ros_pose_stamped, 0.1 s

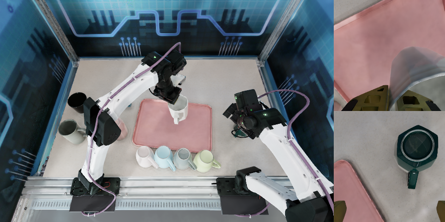R 233 -296 161, 45 -17 -88, -64 -75 -18, 93. L 316 -11 188, 7 -19 -98, -53 -84 13, 6. Camera -115 0 850, 50 1 -87, 0 -100 -1
right_pose: {position: {x: 0.2332, y: -0.2956, z: 0.1614}, orientation: {x: -0.901, y: 0.356, z: -0.248, w: 0.002}}
right_gripper: {position: 0.0926}
left_pose: {position: {x: 0.3163, y: -0.0106, z: 0.1877}, orientation: {x: 0.956, y: -0.274, z: 0.061, w: 0.083}}
left_gripper: {position: 0.0062}

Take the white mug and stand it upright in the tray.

right_pose: {position: {x: 0.2299, y: -0.3187, z: 0.1571}, orientation: {x: -0.903, y: 0.348, z: -0.242, w: -0.066}}
right_gripper: {position: 0.0930}
left_pose: {position: {x: 0.3223, y: 0.0012, z: 0.1637}, orientation: {x: 0.965, y: -0.256, z: 0.055, w: 0.026}}
left_gripper: {position: 0.0000}
